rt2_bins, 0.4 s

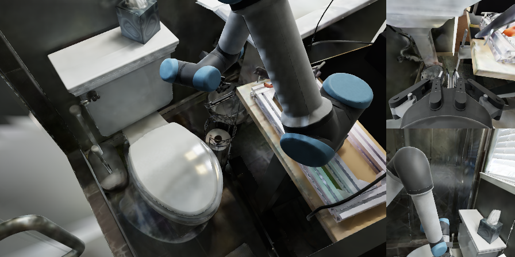R 395 -3 346, -17 -77 -62, -98 21 1, 32. Camera -82 593 1162, 41 -37 -84, -67 -74 0

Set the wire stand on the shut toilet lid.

0 126 136 112 128 128 128 81
